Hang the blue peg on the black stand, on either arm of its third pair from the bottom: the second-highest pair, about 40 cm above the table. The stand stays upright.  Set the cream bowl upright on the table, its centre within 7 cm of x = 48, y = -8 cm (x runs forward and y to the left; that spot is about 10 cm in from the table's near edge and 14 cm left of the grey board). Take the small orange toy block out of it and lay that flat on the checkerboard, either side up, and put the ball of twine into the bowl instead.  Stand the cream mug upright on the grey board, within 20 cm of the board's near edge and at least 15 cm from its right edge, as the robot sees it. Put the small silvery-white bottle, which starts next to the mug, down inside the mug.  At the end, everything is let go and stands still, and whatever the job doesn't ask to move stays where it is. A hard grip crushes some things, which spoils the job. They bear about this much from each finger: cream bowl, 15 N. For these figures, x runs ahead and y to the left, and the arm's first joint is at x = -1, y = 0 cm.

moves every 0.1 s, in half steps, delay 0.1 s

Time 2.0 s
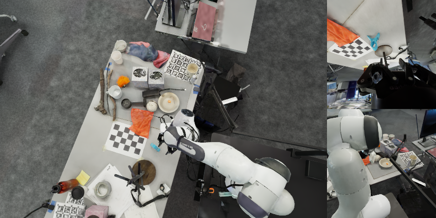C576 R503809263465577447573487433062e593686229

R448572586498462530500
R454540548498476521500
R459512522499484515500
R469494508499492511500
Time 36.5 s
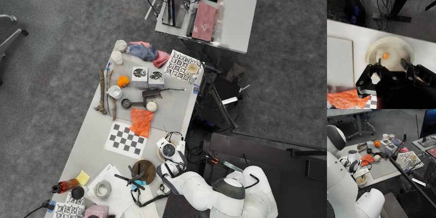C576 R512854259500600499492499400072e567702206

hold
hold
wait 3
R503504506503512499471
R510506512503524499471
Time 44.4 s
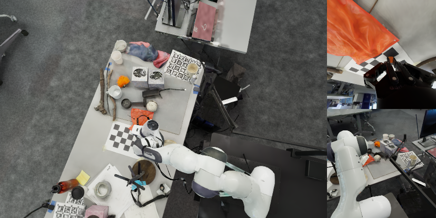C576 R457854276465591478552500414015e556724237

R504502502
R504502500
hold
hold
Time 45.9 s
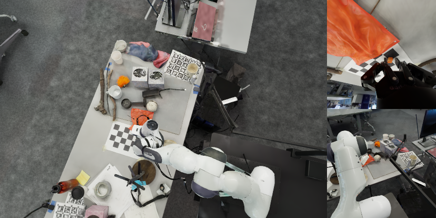C576 R458855276466591479552500415040e556724236

R500444500505498496540
R502402505507496490532
R504366509508494489522
R522362548508492484513
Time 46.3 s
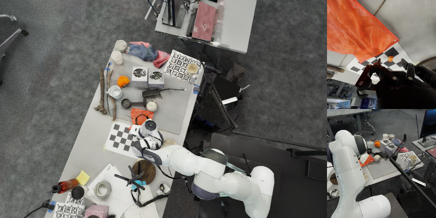C576 R458848278470594482553501415084e557721234

R541374585510492481500
R559412624510492481500
R566448650510492481500e523500560
R565472661510492481500e515522575
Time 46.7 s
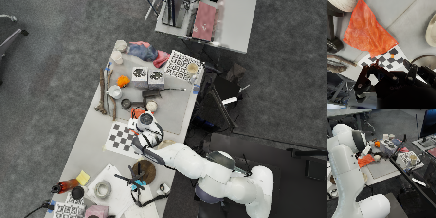C576 R465833293481597489557502418087e561716235

R562484666510492481500
R552486667509492482500
R543490667509490482500
R536492659511490483500
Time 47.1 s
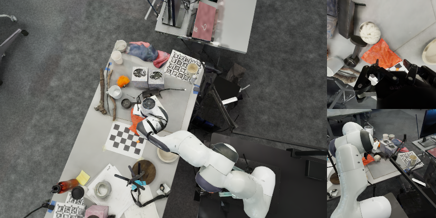C576 R478830318492600494558500419087e563719244

R531494652510488485500e502588582
R517498618508486489500e503580572
R507500590504488493500
R493500553501490498500
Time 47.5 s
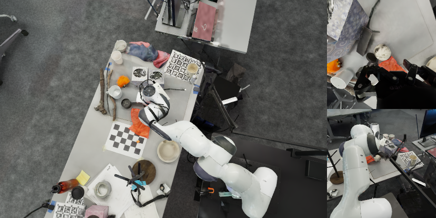C576 R485829338501600500560500420087e563726252

R485500528499490502500
R481498510498490504500
R482496504496490503500
R486496502496492503500
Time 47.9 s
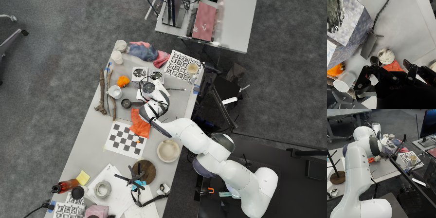C576 R485829341502600501561500420087e563730255

R489496503496492503500
R491498504496494503500
R495498504
R498500504
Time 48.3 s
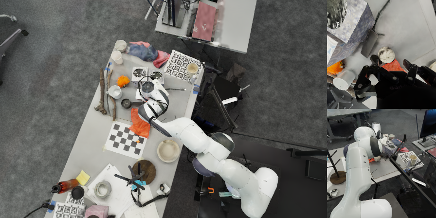C576 R483829341501600500563500422087e563731256

hold
hold
R497500496
hold
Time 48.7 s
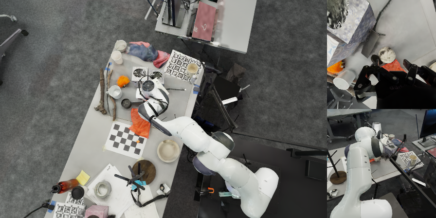C576 R483829341500600500563499423087e563732257

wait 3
R504502500e499498497
R513510505497500501500e498506499
R523522512493500501500e495518502
R531532519487498502500e493532505
R529538522485496508500e489546508
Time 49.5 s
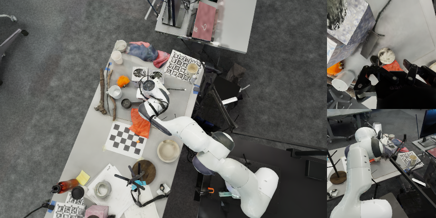C576 R486831342501600497564497423087e563734257

R521538525485492510500e486556509
R508534524488488514500e486562506
R492526519489484517500e484566505
R477520513492480519500e486566504
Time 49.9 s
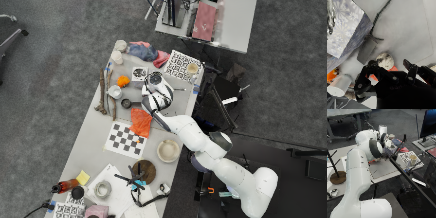C576 R490835345497599489566494425087e562739258

R469512508495476518500e487562502
R463508506498476517500e490554502
R464504504499478515500e495546502
R470500505501484512500e496532503
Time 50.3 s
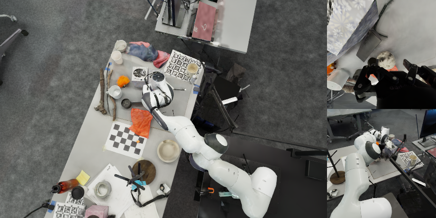C576 R487838344490598483575496434087e560747259

R481498506503490508500e499520502
R488496510503496506500
R493492510502498505500
R494490511501500507500
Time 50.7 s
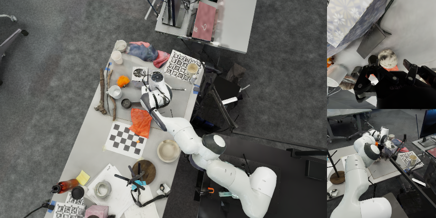C576 R485839344490598483578497438087e560750259

R496490512501502507500
R497492510
R499496506
hold
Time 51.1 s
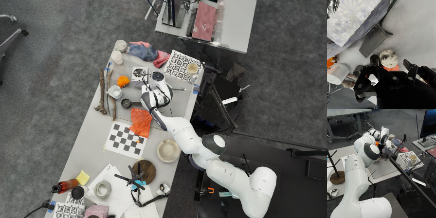C576 R484837345488598484578500438087e560750259

hold
hold
hold
hold
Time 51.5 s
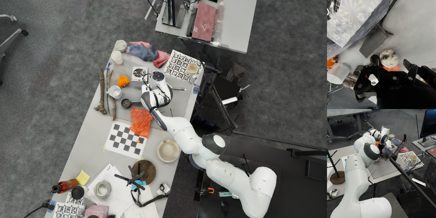C576 R484838345487598484578500437087e560751259

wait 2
R501514498500496500500
R499528497500492500500
R496540495500492500500
R492548494
R488552493
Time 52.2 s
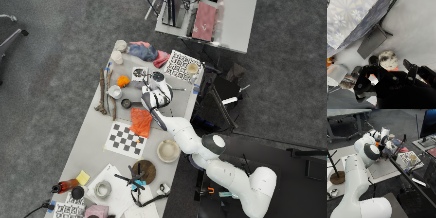C576 R485841345488598483580499440087e560752259

R482550495
R480546496
R479542498
R480530499
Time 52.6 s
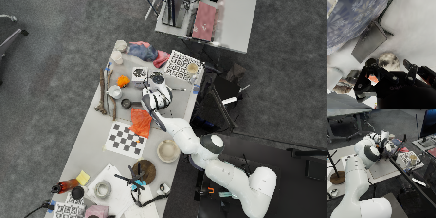C576 R485849343489598482580498440087e559755259

R483518502
R484508505
R484502505
R486500506
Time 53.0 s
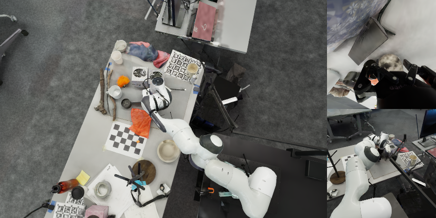C576 R485851343489598482580498441087e559757259

R486500506
R488502505
R493502505
R495502504
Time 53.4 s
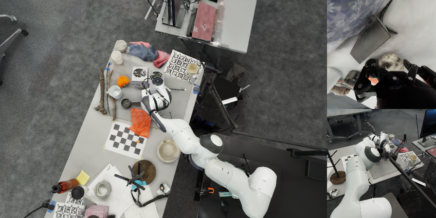C576 R483851343488598483581500441087e560758259

R498502504
hold
hold
hold
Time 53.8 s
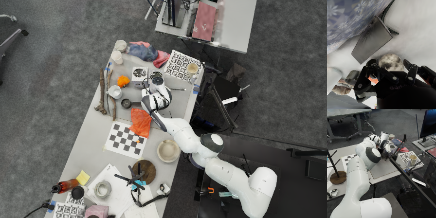C576 R483851344487598483581500441087e561758260

hold
hold
hold
hold
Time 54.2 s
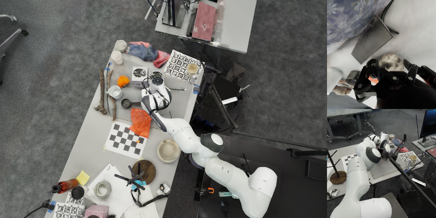C576 R483851343487598483580500440087e561759260

R503500499501500498460
R503500499501500498460
R503500499501500498460
R505500498501500498460
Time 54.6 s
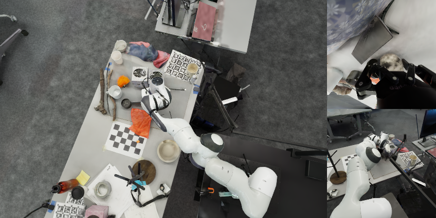C576 R482851344487598483580500440077e561758260

R505500498501500498460
R505500498501500498460
R505500498
R505500498
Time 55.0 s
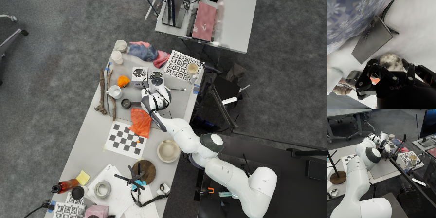C576 R482851344488598483580500441077e560758260

R505500498
R505500498
R505500498
R504500497
R504498497
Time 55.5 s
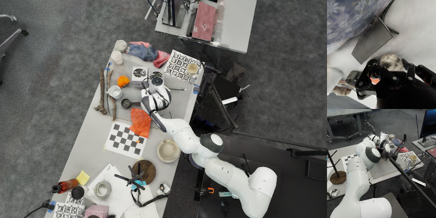C576 R483851343488598484580500440077e560758260

R503498499
hold
hold
hold
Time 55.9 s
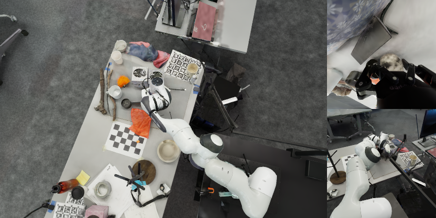C576 R483851344488598484580500440077e560757259

R504472505
R507446508
R516412499497502501490
R521382486497504501490
R527396444496514503490
R527424424495516504490
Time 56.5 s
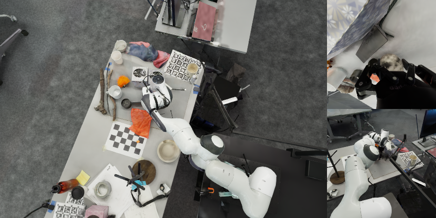C576 R486842345489598486578500438077e558752256

R537458377494526503490
R531482394495520504490
R541494370497530505490
R548494353498540508490
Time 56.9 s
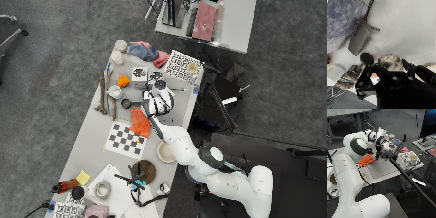C576 R491837330490598485571497430077e553735238

R553488334500550509490
R556482317501554512490
R555478310501556512490
R555478310500556513490
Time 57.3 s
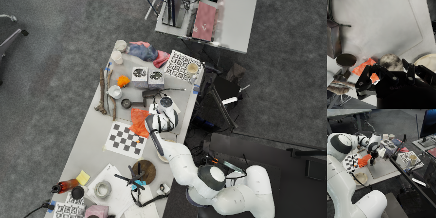C576 R500839306488599490554497416077e553723215

R555476314500556513490
R551476321500558513490
R543472337500556513490
R533472350502552514490
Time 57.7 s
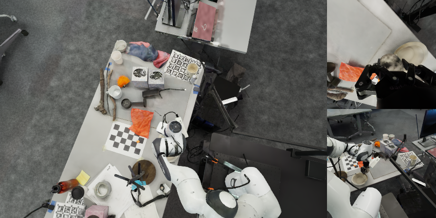C576 R512841277487599494531498405077e563711193

R516470388501542516490
R501468421501534516490
R482466466499524515490
R465464498498518517490
